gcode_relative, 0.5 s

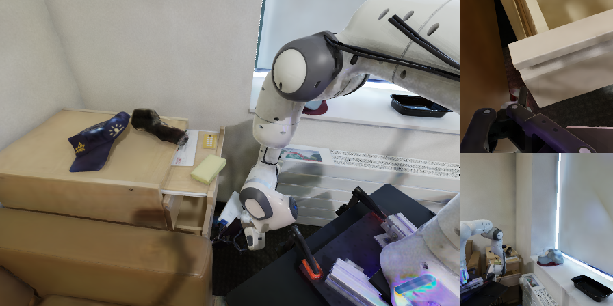R 455 177 -289, 49 50 -71, 57 -80 -17, 89. Camera 61 409 485, 63 -45 -63, -53 -84 6

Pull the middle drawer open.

G91 G1 X-22.2 Y-42.0 Z1.6 A-4.9 B5.1 C-0.3 S88.7
